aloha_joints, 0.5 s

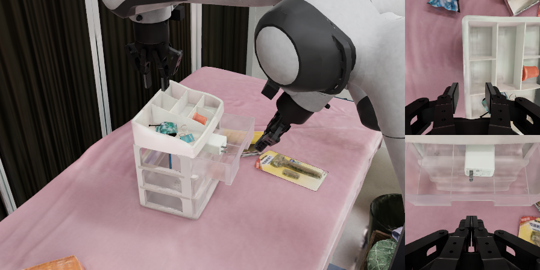R joints -4 -17 30 -168 -12 182 -16, 404 -69 184, 49 9 -87, 17 -98 -1, 1. L joints -13 32 -13 -75 6 107 10, 661 -33 291, 1 -2 -100, -99 -16 -1, 34. Camera 114 689 760, 42 -71 -57, -87 -50 -1
[-0.232, 0.560, -0.228, -1.309, 0.107, 1.872, 0.168, 0.40, -0.076, -0.300, 0.524, -2.935, -0.215, 3.176, -0.276, 0.02]

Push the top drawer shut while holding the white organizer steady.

[-0.254, 0.635, -0.217, -1.265, 0.135, 1.884, 0.137, 0.40, -0.075, -0.306, 0.525, -2.939, -0.215, 3.173, -0.276, 0.00]
